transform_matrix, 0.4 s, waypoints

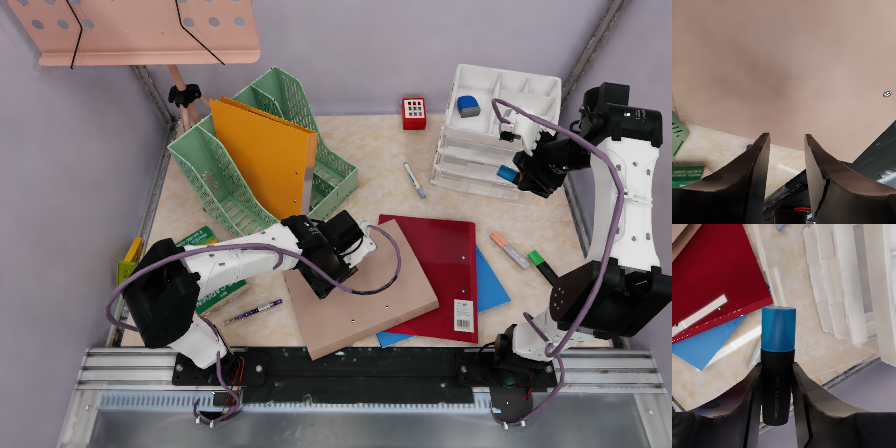R 314 -322 265, 40 44 -80, 85 -50 15, 26. L 164 82 76, 13 -17 -98, -81 -59 0, 30. Camera -169 13 937, 50 4 -87, 1 -100 -4
right matrix: 0.332 0.854 0.401 0.314 0.745 -0.498 0.444 -0.322 0.579 0.151 -0.802 0.265; gripper: 0.026
left matrix: 0.572 -0.811 0.126 0.164 -0.793 -0.585 -0.171 0.082 0.212 -0.002 -0.977 0.076; gripper: 0.030

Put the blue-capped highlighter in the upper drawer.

right matrix: 0.335 0.880 0.336 0.374 0.761 -0.463 0.454 -0.322 0.555 0.104 -0.825 0.235; gripper: 0.012
left matrix: 0.571 -0.811 0.127 0.164 -0.791 -0.584 -0.179 0.082 0.219 0.001 -0.976 0.075
